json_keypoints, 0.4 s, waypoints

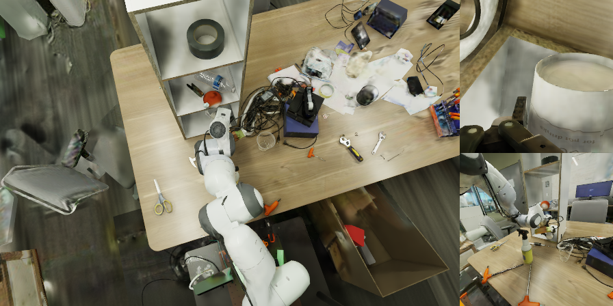R 781 -10 65, 42 -19 -89, -21 93 -30, 70. Camera 239 118 1427, 26 -8 -96, -25 -97 2
{"arm": {"points": [730.2, 12.7, 171.6, 790.1, -52.1, 78.6, 771.0, 31.7, 51.6]}}

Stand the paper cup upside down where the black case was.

{"arm": {"points": [695.5, 4.6, 190.7, 725.3, -27.4, 70.3, 731.9, 60.9, 81.6]}}
